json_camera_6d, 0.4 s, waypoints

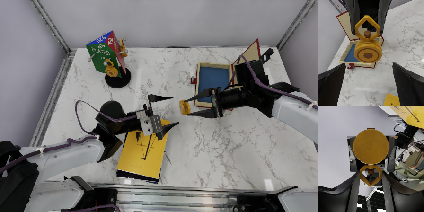R 94 4 542, -88 18 45, 21 98 2, 36. L 47 15 575, 97 -22 6, 22 97 3, 80. Camera 704, -5 -48 -87
{"right": {"position": [0.094, 0.004, 0.542], "rotation": [0.431, -0.113, 0.895, 0.212, 0.977, 0.022], "gripper": 0.036}, "left": {"position": [0.047, 0.015, 0.575], "rotation": [0.067, 0.015, -0.998, 0.223, 0.974, 0.030], "gripper": 0.080}}

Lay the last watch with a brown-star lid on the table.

{"right": {"position": [0.094, 0.004, 0.544], "rotation": [0.429, -0.110, 0.896, 0.212, 0.977, 0.018], "gripper": 0.023}, "left": {"position": [0.053, 0.014, 0.577], "rotation": [0.080, 0.000, -0.997, 0.214, 0.977, 0.018], "gripper": 0.080}}
